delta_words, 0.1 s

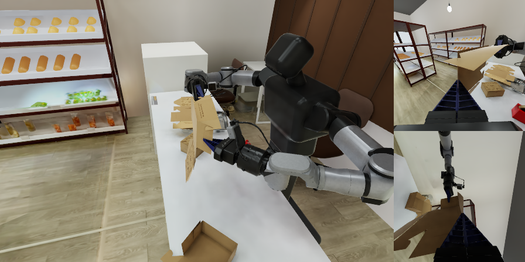R 31 410 883, 30 -9 -95, -13 -99 6, 2. L 36 472 639, -78 -1 63, 63 1 78, 2. Camera 879, 0 56 83, 100 -1 0

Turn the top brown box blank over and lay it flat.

R right 6 down 1 near 2 tipaway 3 cw 3 tipleft 8 close 2 L left 6 ccw 1 tipright 1 close 2
